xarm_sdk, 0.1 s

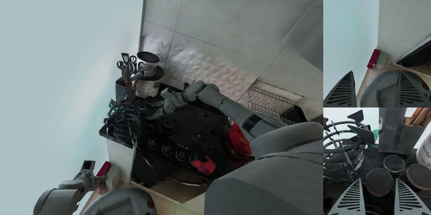R 551 -286 47, 32 55 -77, 86 -51 0, 90. L 349 80 -183, 40 -14 -90, -34 -94 0, 119. Base. Head -26 48. Camera 60 -1 662, 59 -42 -69, -38 -90 22
right.set_servo_cartesian([550.8, -285.6, 47.2, -180.0, -39.9, 59.5])
right.set_gripper_position(637)
left.set_servo_cartesian([349.0, 79.6, -183.0, 180.0, -25.2, -19.9])
left.set_gripper_position(843)
base.move(0.0, 0.0, 0.0)
head.move(-25.8, 47.9)

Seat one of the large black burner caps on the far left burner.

right.set_servo_cartesian([555.0, -280.4, 40.9, -180.0, -39.9, 59.5])
right.set_gripper_position(644)
left.set_servo_cartesian([348.9, 79.6, -183.3, 180.0, -25.2, -19.8])
left.set_gripper_position(842)
